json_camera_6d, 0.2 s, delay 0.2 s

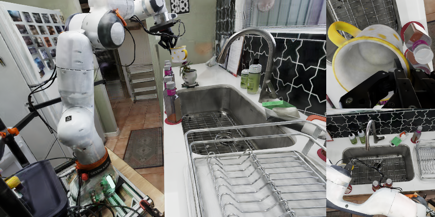R 55 -352 1000, 33 83 46, -90 13 41, 9. Camera 675, -13 -89 -44
{"arm": {"position": [0.055, -0.352, 1.000], "rotation": [-0.284, 0.551, -0.785, -0.901, 0.126, 0.415], "gripper": 0.009}}

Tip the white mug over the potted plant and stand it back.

{"arm": {"position": [0.111, -0.410, 1.077], "rotation": [0.319, 0.474, -0.821, -0.867, 0.496, -0.051], "gripper": 0.000}}
